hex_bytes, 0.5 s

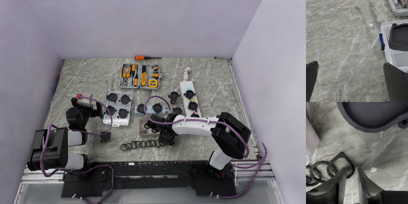R 77 935 330, 7 97 24, 96 0 -26, 16. L -312 863 523, 13 18 98, 99 7 -14, 88. Camera 953, 1 85 52, 100 -1 0

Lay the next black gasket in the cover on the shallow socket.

82B7F97697E17F781EFFF800800800800800800000
